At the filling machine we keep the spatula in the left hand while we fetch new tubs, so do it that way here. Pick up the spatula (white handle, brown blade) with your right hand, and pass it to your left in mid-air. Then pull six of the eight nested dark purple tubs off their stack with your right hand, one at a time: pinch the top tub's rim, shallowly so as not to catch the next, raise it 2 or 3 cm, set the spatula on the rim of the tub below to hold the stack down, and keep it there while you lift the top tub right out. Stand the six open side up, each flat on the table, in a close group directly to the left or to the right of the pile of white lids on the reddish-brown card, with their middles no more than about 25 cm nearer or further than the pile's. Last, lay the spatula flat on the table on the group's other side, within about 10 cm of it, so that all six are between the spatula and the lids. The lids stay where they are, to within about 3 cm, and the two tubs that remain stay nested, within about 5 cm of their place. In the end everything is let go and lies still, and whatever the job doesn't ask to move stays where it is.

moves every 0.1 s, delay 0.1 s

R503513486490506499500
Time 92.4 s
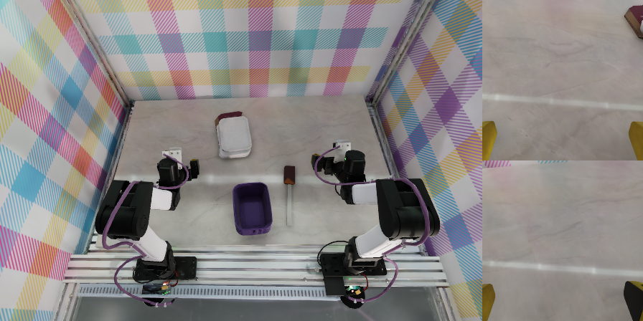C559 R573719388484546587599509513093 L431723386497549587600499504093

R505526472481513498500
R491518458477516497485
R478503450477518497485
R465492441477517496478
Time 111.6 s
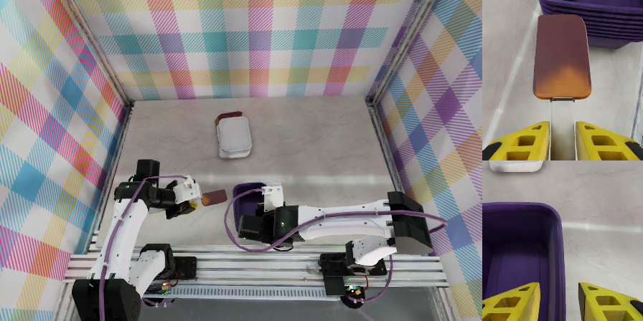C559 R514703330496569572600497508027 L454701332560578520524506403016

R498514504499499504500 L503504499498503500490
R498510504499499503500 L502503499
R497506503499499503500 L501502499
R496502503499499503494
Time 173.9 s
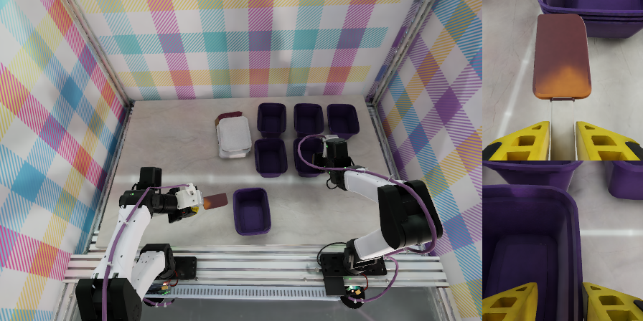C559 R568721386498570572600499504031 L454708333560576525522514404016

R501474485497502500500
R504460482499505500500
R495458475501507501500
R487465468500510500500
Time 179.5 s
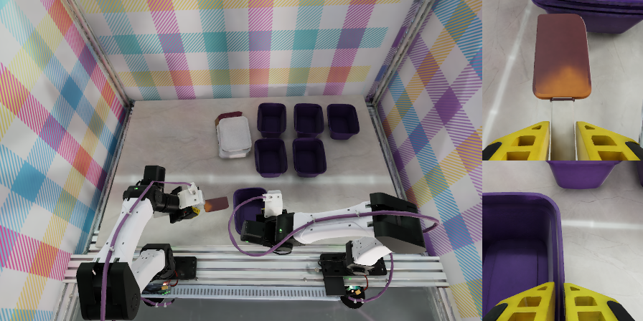C559 R514716331493569572600501508006 L454712332560578517521506402016

R501501499500500499495 L500498501
R501501499500500499495 L500498501
R501496499500500501495
R502490499500500502495
R502484500500500505495
R502478500501500507495
R502479500501500507495 L504500497500502499490
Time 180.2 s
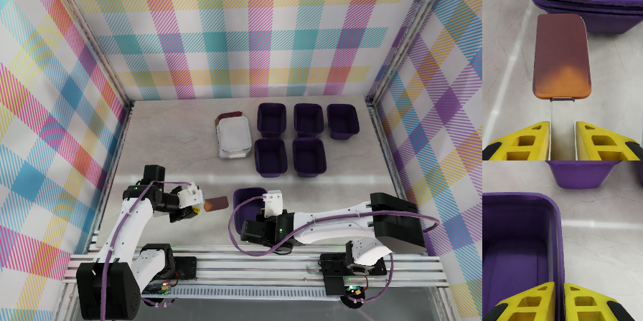C559 R514715331492569572600503508006 L454712333560578518521506402016

R502484499500500504495 L508500494500505499490
R503491499 L512500491500508499490
R503493499 L514500489500509499490
R502493499 L513500490500508499490
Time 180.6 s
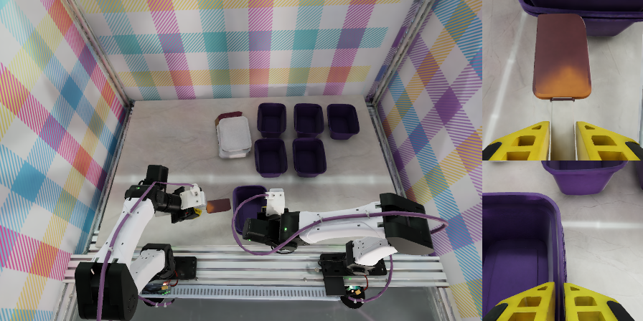C559 R514712331490569572599506508006 L457711331561578513513507401016

R502493500 L512500490499508499490
R501493500 L507501494499504500490
R500493500 L503502496498502500490
R499495500 L500504499496499500490
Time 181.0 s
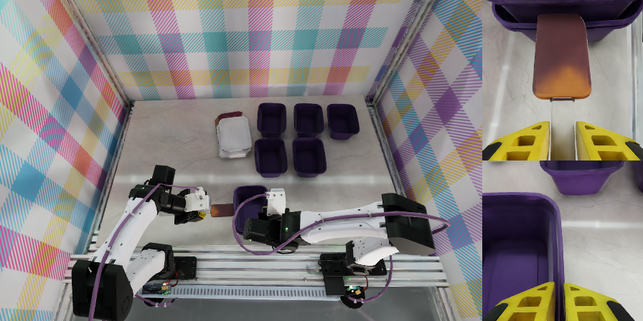C559 R515711331490569572599506508006 L460711329562578509507507400016

R499497500 L499506499495499500490
R498498500 L499505499495498500490
R498498501 L499504500496498500490
R498498501 L499502500
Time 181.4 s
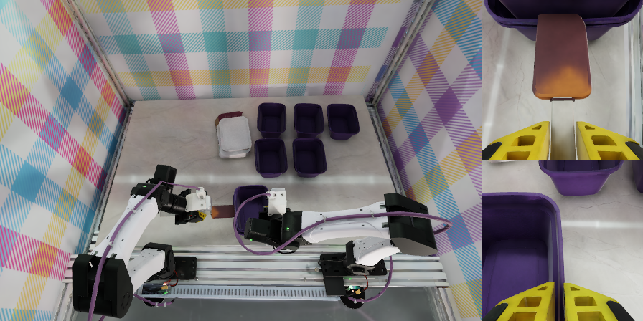C559 R515711331490569572600506508006 L460713328561579506507503400016

R498497501 L499502499
R498497500 L499502499
R498498500 L499502499
L499502499
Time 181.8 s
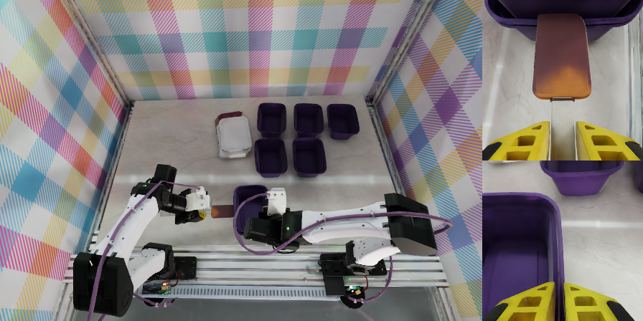C559 R514711331489569572599507508006 L460713329561579506507503400016

L499502499
L499502498
L499502499
L499502499
L499502499
L499502499
L500502499
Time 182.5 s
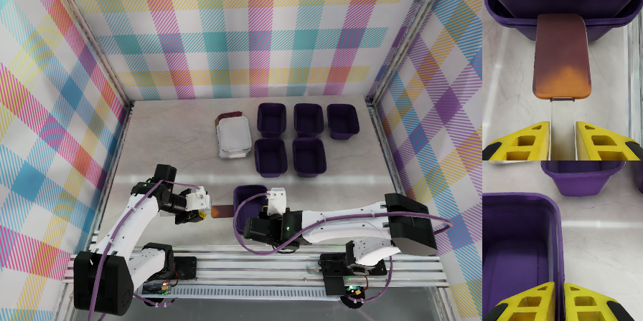C559 R514711331489569572599507508006 L460713329562579506507502400016

L500502499
L500502499
hold
hold
hold
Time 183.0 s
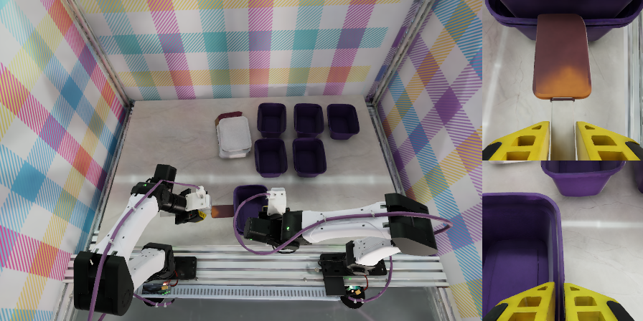C559 R514711331489569572599507508006 L460713329562579506508501400016

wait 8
R504491500500500496495
R509481499500499492495
R505463500500498493495
R501451501500497494495
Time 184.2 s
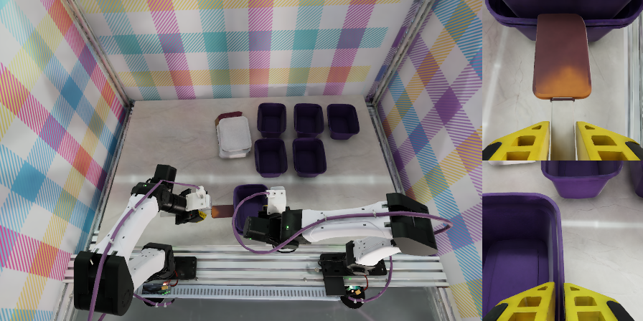C559 R514706331491569572600505508005 L460713329562578506508501400016

R508455507500495494495
R518465511499494493495
R541485520498493491495
R555495528498493491495
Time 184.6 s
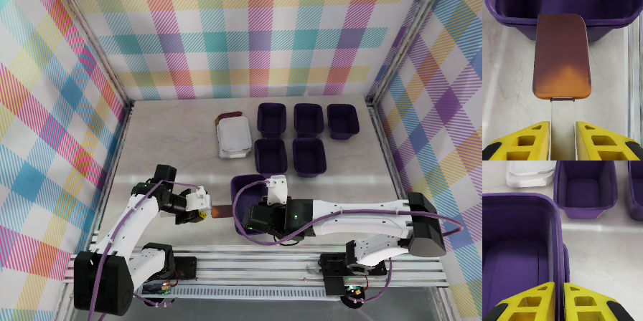C559 R516692334488569572599505511005 L460713329562578506508501400016

R564503533498492493495
R562507534498490495495
R555506536499489498495
R549503538501487499495
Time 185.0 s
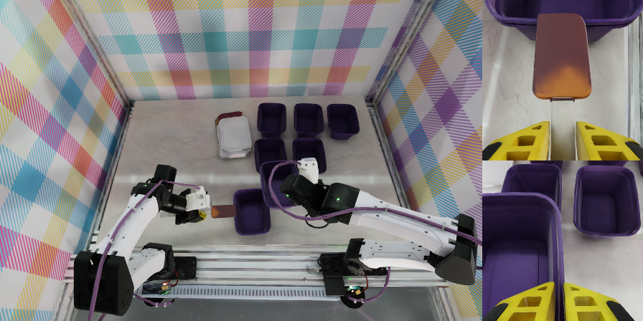C559 R547691348495571571600500507005 L460713329562578506508501400016

R547501541503487500495
R546498544505486500495
R548493548507486500495
R548487552510486500495
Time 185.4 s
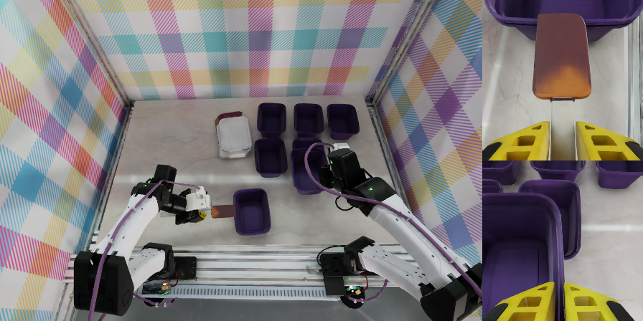C559 R572692360500571571600499501005 L460713329562578506508501400016

R550491554510487500495
R551493557510487499495
R552499557509489499495
R553503556511490499495
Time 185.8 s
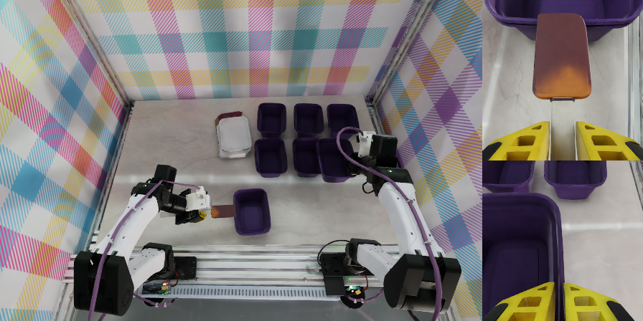C559 R592697371502573568600499499005 L460713329562578506508501400016

R540509549512491499495
R528517543512492499495
R510520534511492499495
R500524527511492499495
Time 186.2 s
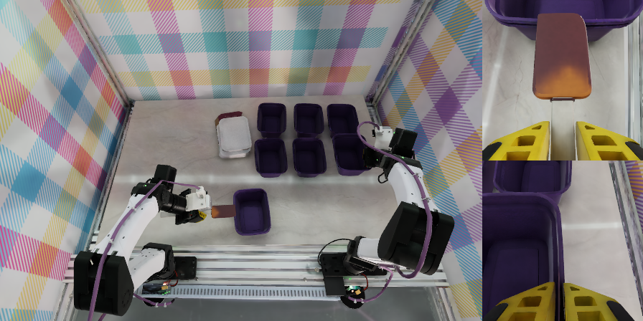C559 R605706381502572570600498500005 L460713329562578506508501400016

R493531517508493501495
R491536513505494502495
R491528512505495502495 L500496501503500499490
R491520512505495502495 L500492502505500499490
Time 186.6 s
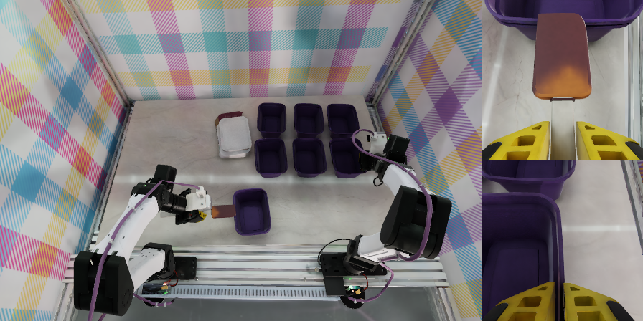C559 R605717382501573569600499500005 L460713328562578506508501400016

R491511512506495501495 L503481512509496497490
R490509510505495502495 L506471522511492494490
R490509507504495502495 L513462542508483488490
R490509505503495502495 L519453560505476482490
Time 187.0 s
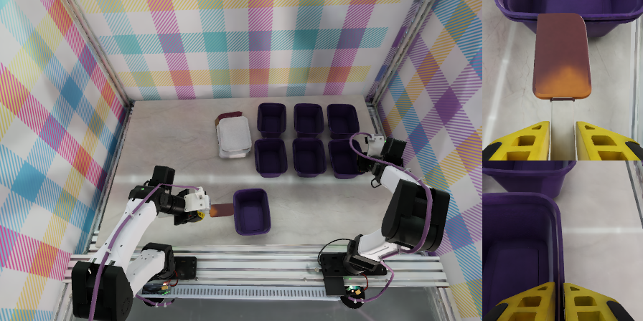C559 R605718383501571571600498501005 L459712330559580513515505401016

R490508504502495502527 L527442581503470476490
R489509504502496503527 L532433594503467472490
R488502500499496504520 L539430597501467467490
R487495497498495505500 L544426596500468464490
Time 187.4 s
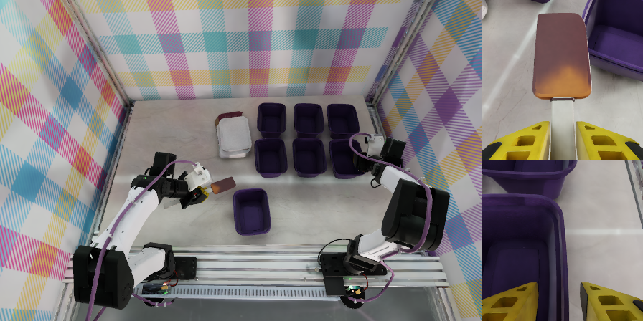C559 R605719384501570571600497502031 L463703350562573529547495412016

R488476496499497507500 L549426593497471461490
R488456497502498508500 L552425591496473458490
R481444501507501514500 L556426586494476456490
R473447500508503521500 L559426580493479455490
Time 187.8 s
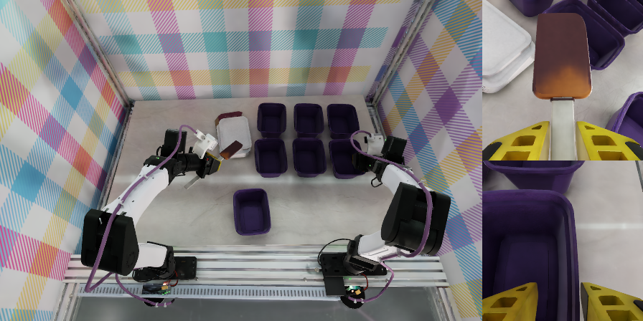C559 R603711383497571571600502502031 L475694374569559542568468434016

R458463499506503531500 L562428573491483453490
R446472501504503539500 L564429568491486453490
R439471504506503543500 L566434559489490452490
R438468504507504545500 L568437552488493452490
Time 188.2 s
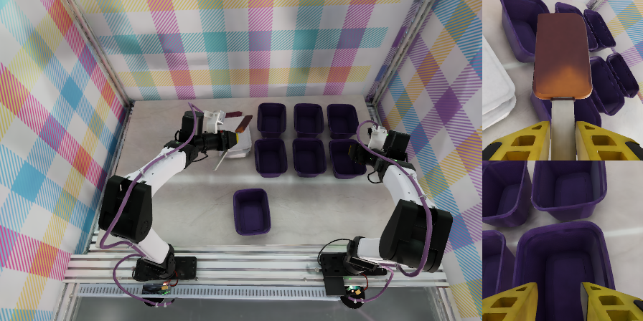C559 R591702383482564575595530498031 L491689393577543548563434459016

R438466504509505546506 L569441542487496452490
R440464506510505547506 L569443535487499452490
R441460507512506548505 L567449527487502455490
R442455507513506548500 L565454521488504457490
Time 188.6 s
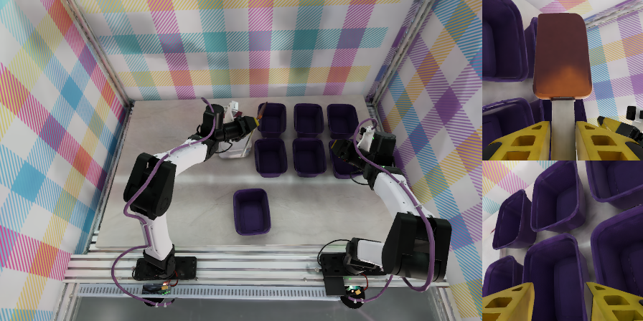C559 R573698383463549579575566494036 L510689404585526547536408486016

R444451506514506548500 L557458515492505463490
R446448506516506548500 L550460511495505468490
R449451504514507546500 L536463507500505475490
R451455503513507545500 L526465505503504480490
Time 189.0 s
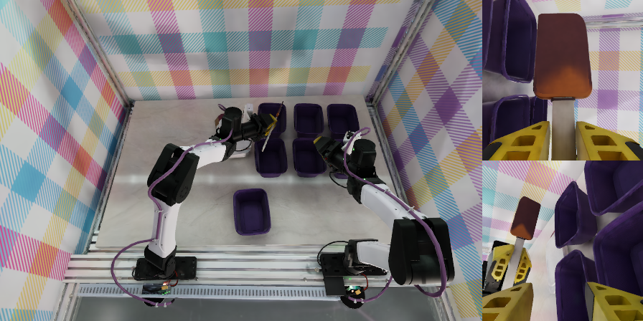C559 R552692382449526582541591497037 L524692407589515543514401506016

R457467504509507540500 L516463503507504484490
R464478504506507535500 L512461503510504487490
R467475508506506527500 L510459502513504488490
R466468512508505521500 L510459502514504489490
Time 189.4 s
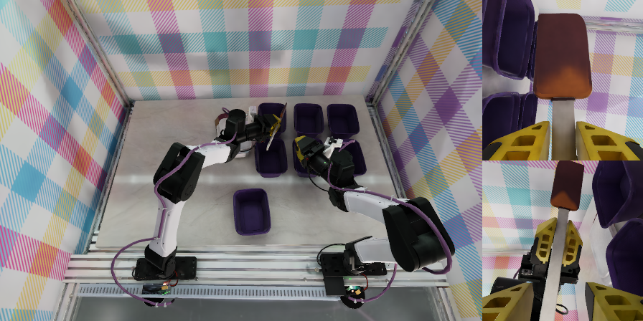C559 R535690381445510583511599496037 L526693408590513543509401511016

R474471512507504514500 L510461502514504490490
R482474512507504510500 L510463501513504491490
R494478509506504507500 L508465500513503491490
R499483507506503505500 L506472498511503493490
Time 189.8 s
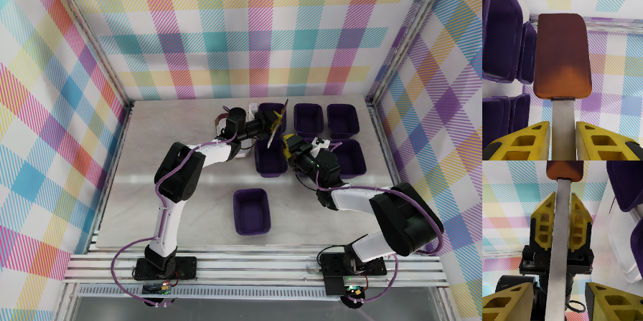C559 R528688383445505584504600496037 L527688409590507543505400506016

R500484506505503504500 L504481497508503495490
R499484506506502504500 L503488497506502497490
R499484505505502504500 L501493498503502498490
R498484505505501504500 L501496499
